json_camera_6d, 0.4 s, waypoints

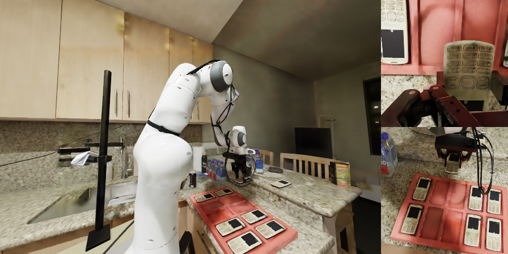R 331 343 699, 1 100 -6, -41 6 91, 55. Camera 467, -1 -100 5
{"arm": {"position": [0.331, 0.343, 0.699], "rotation": [-0.911, -0.016, -0.413, -0.413, 0.060, 0.909], "gripper": 0.055}}

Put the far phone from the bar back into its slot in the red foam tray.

{"arm": {"position": [0.259, 0.417, 0.712], "rotation": [-0.915, 0.024, -0.402, -0.400, 0.059, 0.915], "gripper": 0.040}}
